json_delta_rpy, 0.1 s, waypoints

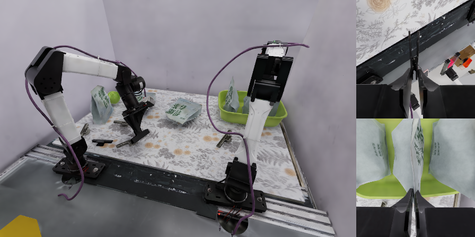R 492 -424 192, 57 -3 -82, -5 -100 1, 1. L 153 99 129, -28 -49 -83, -17 -82 54, 11. Camera -365 -186 576, 80 17 -57, 20 -98 -1

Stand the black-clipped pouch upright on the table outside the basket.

{"right": {"position": {"x": -7.5, "y": 2.1, "z": 29.1}, "rotation": {"roll": -0.4, "pitch": -1.6, "yaw": 0.1}, "grip": 0.00}, "left": {"position": {"x": 18.4, "y": 5.7, "z": 3.5}, "rotation": {"roll": 2.5, "pitch": -6.5, "yaw": 6.0}, "grip": 0.00}}
